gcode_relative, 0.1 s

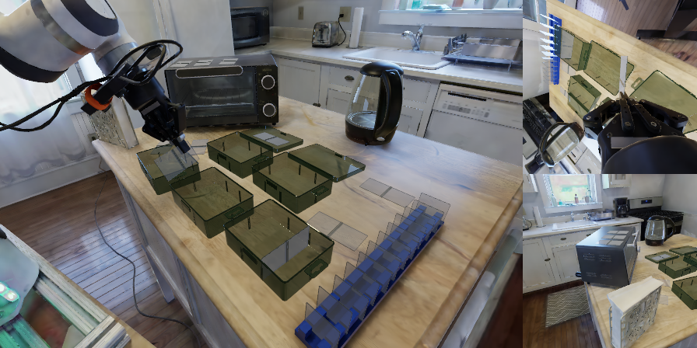R 376 -122 112, 11 -48 -87, -14 86 -49, 2. Camera 9 -560 384, 71 45 -54, 52 -85 -4

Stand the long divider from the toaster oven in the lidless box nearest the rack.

G91 G1 X-1.1 Y-8.9 Z0.3 A1.1 B0.2 C-0.9 S0.0
